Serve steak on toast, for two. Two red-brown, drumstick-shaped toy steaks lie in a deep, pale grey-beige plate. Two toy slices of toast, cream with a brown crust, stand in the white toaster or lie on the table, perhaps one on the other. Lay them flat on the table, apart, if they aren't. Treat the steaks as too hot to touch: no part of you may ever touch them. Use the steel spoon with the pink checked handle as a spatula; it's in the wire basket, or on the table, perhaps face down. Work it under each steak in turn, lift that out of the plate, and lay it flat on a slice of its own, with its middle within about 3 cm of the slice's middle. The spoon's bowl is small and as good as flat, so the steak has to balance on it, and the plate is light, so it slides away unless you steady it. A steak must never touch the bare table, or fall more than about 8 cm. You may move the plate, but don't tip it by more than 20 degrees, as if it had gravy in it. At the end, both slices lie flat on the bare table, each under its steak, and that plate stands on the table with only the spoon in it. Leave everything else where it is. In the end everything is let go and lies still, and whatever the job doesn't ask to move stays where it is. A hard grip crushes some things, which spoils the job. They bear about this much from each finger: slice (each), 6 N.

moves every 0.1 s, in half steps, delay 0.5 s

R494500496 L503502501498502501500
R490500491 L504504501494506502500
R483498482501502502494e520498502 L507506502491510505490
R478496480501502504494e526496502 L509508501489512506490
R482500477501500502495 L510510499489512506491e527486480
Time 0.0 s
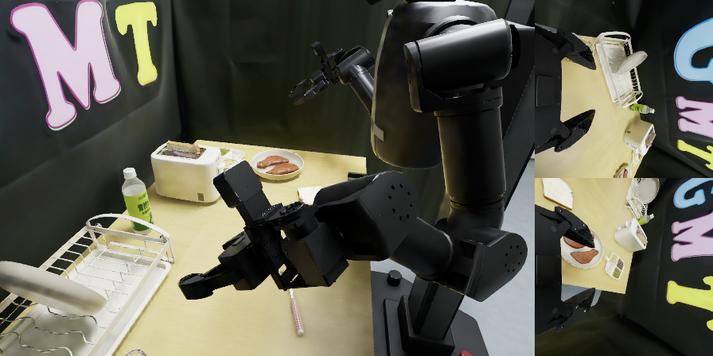C532 R521607564419557488487502599092e611601505 L470608349434559547559502581093e584597350

R489500485 L506508498494506502500e522486478
R486500484500502500493e519496506 L507508496492506501489
R481498481501504502493e524494509 L506506500491510505490
R481500475501500502494 L509508501491510505492
R481500475 L508508499492510503500
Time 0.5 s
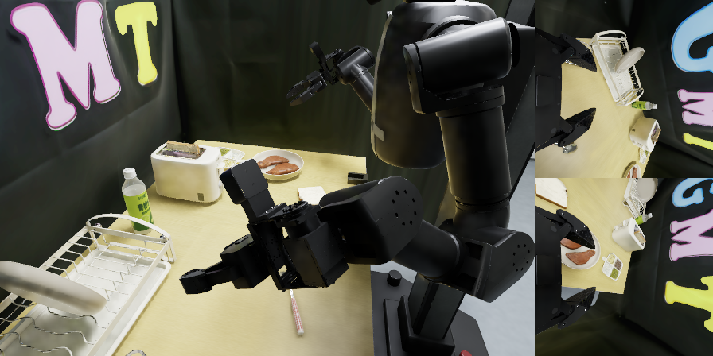C532 R516607560417555489488501599087e614601505 L471609350435559548566511575083e587596348

R480500477501502502500 L508508499491510503500e520484478
R484498484e515496506 L506504498494506502500e518484477
R486498484499500503492e519494513 L508506497494506502489
R485500482500500500492 L506506500493508504489
R479498475500502500493 L506506498492508503491
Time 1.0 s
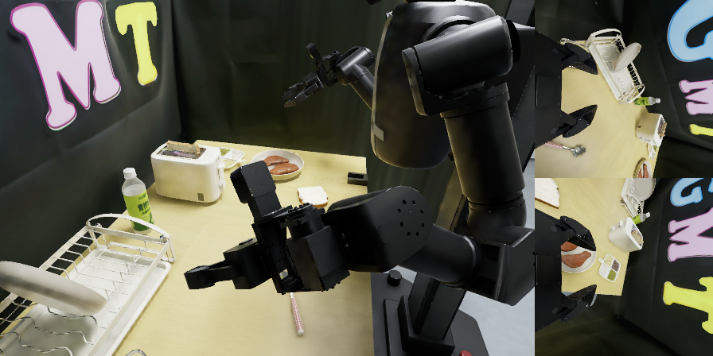C532 R512607556417554491490501600080e616600505 L473611350437560549571519568073e591594345

R477496476501502502500 L506506498492508503500
R477496476e507498502 L506506500491508505500
R478498478499502504500e513496506 L506508498491508505500e515484482
R488498483 L506506498494506502500e513484481
R487500481500500500492 L508506497494506500490
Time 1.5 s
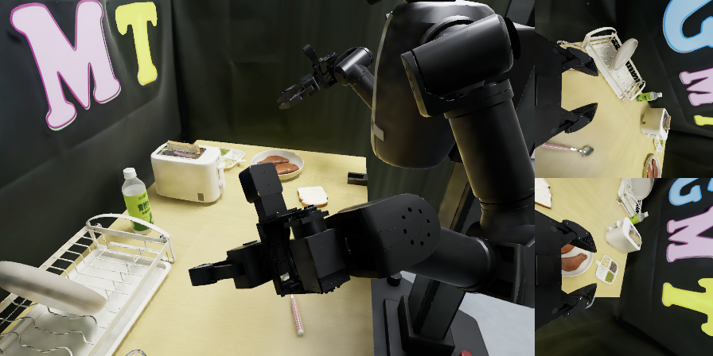C532 R508607552416553493492501600072e617600505 L474612351439561550575525561063e595591342

R482500479501502502492 L507504502494508502490
R477496476501502502493 L506506500493508504493
R477496476499502503500e504498507 L506508500493508504500
R475494477e506496511 L506508498492508503500
R482500477501502502500 L506506498491508503500
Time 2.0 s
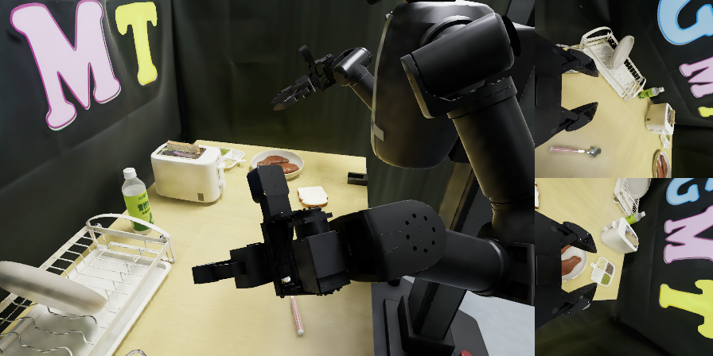C532 R504607548415552494494501600070e617600505 L475612351439562550577531555060e597589340

R485498482 L504504499492506503500
R483496480501500502491e502498506 L504506499494506502494
R480496484501502502491e503498509 L504506499495508504494
R480496477501500502493 L506506500493508504495
R479498475501502502500 L506506500492508503500e508488487
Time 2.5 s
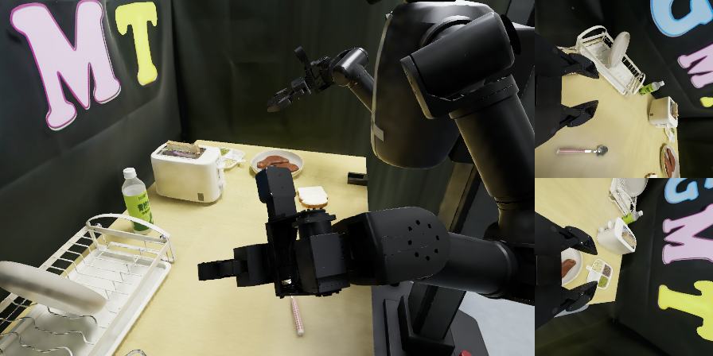C532 R498606542414550497496501600064e617600504 L477614351441563550580538546053e599588339

R477496476 L506506498492508503500e506486485
R478496474499500504500e498500501 L506506500493510504500
R483494482e505498509 L504506501494506502500
R487500486501502502491 L504506499494506502500
R483500482501502502491 L504504501493508504500
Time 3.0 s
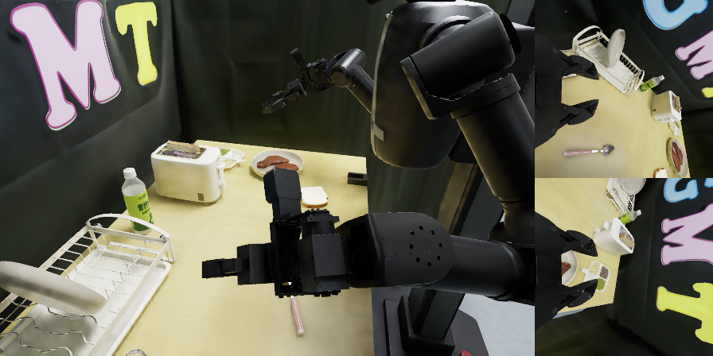C532 R493606538413549499499500600055e616600504 L478615351442564550582543539048e600586337

R478498474499502503494 L506506500493510504500
R477496476e492500507 L506506500493510504500
R476494474e493498511 L506506498493508504500
R478496480501502502500 L506506498492508503500
R484496484 L503504497494506502500
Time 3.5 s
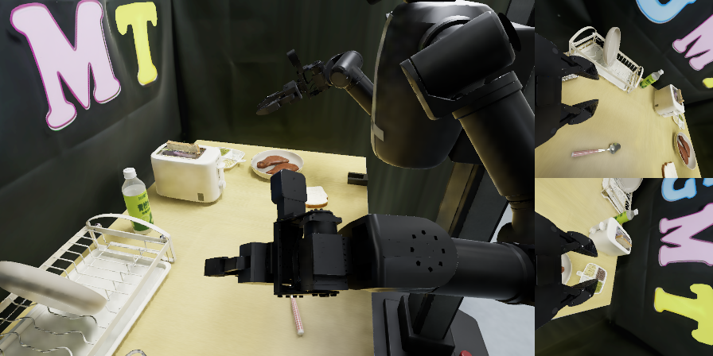C532 R489606533412547500500500600049e614601504 L479616352443565551582547531048e601585335

R483498482499500503492e496500508 L504504499495506504500
R479498482501502502492e494498513 L506506498493508504500
R478500480500502500494 L506506498492510503500
R479500475 L506506498493510504500
R478498478501502502500 L506506498493510504500
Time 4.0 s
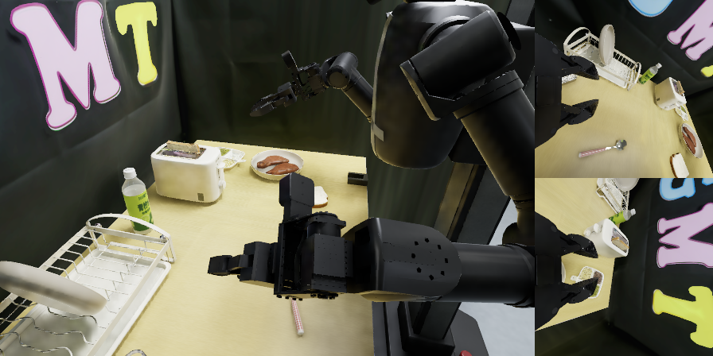C532 R484605528411546502502500600047e612601503 L481617352445566552583552522048e601583334

R478500478 L506508498492508503500
R486500484e494498515 L503504497494504502500
R485500486499502498495e488498521 L504504499495506504500
R481500487499504498495 L506504498493510504500
R475498477 L506506498493510504500
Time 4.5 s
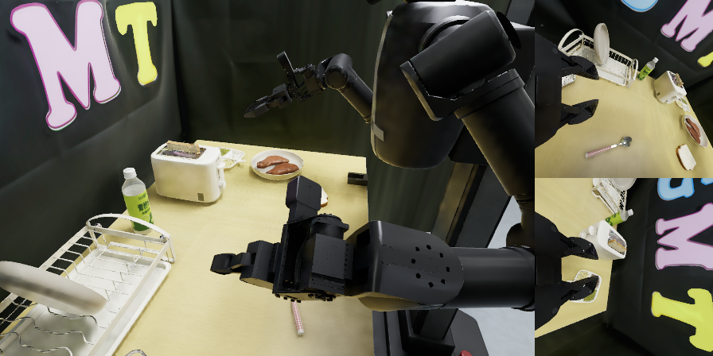C532 R479604524411545504504500600040e609601503 L482618353447566553582556512048e601582332

R475500477499502498500 L506506498493510504500
R476500479e468500507 L506506498491510505500
R479496482499502498500e477498512 L504506499493508504500
R482498485499502496500 L506506498493508504500
R477498482499502496500 L506506500493510504500
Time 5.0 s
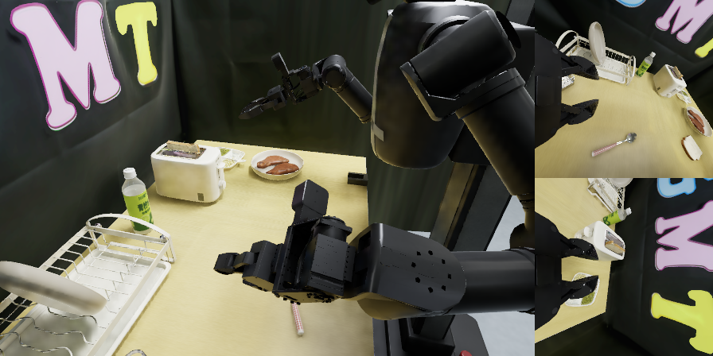C532 R474604520411545505506500600036e605601504 L483619353448567553580560503048e601581331

R474498479498502494500 L506506500491512505500
R476500479500504494500 L506506498491512505500
R474494479499504496500e461494503 L508506499491512505500
R484498484e479494518 L504504499494506502500
R485498493501502496500 L503504497495506504500
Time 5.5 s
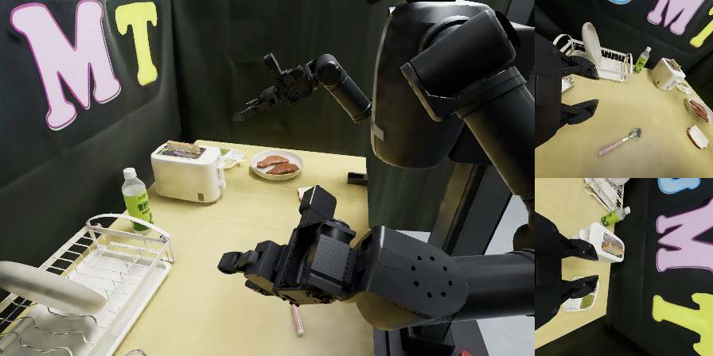C532 R469605515413548507509500600035e598601504 L485620353450568553577563492048e601579329

R479502488499502492500 L506506498493510504500
R471496478497502492500 L508508497493512504500
R473496482500504494500 L506506500492514507500
R476496481498502494500e461488498 L506506498493512504500
R476498481497502492500e461486503 L506506498493510504500
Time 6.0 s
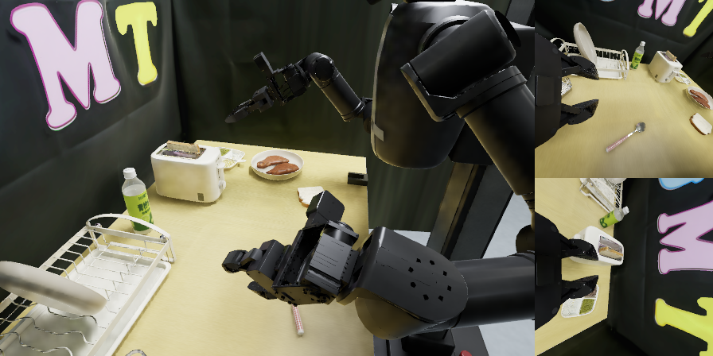C532 R465605511416553510512500599035e587600502 L486621354452570553573566480048e600578327

R475500489499504492500 L506506500492512507500
R474496486497504492500 L508506499492512507500
R475498481497504492500 L506506498493512504500
R477496482498504494500 L506506498493512504500
R478500486500502494500 L506506498494512506500
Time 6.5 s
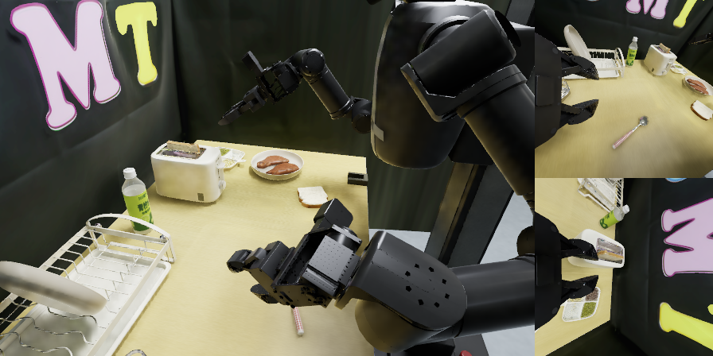C532 R459605507420559511515501599035e577598499 L488623354454570554566568468048e598577325

R476500485499502492500 L506506500494512506500
R473498482497504492500 L504504499492512507500
R473498482497504492500 L504504499492512507500
R477500482499502492500 L504502499494512506500
R477500482499502492500 L504504501494512506500
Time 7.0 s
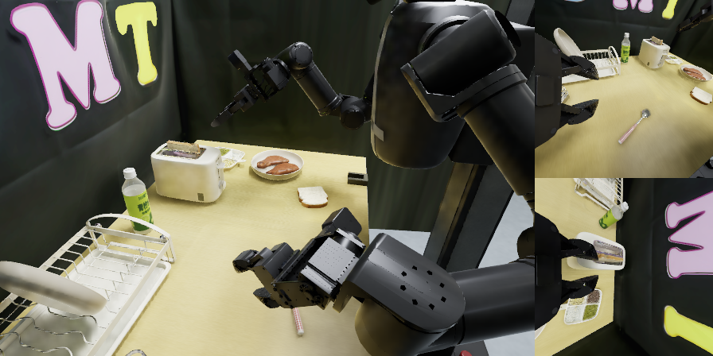C532 R454605503424564513518500598035e568594498 L490624354456571555559569458048e597576324

R477500482497504492500 L504506501492514507500
R475500481499504492500 L506506500490516508500
R477500482499502492500 L504504499492514507500
R476498481499502492500 L506504500491518510500
R475500483499504492500 L511508501487524513500
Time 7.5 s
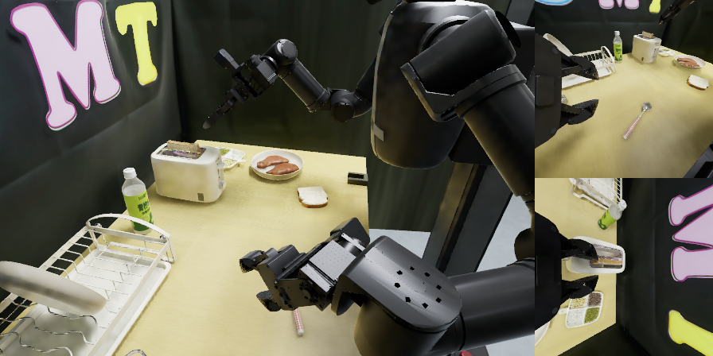C532 R448605499430570515521500598035e559588500 L492626355458572555550569447048e595576323

R482500485 L506504500491520511500
R488498489499500496500 L506504500491520511500
R490500491499500496500e486482520 L511510501488528515500e486498496
R492498494e493484528 L511510502489530517500e487502498
L513508502486532515500
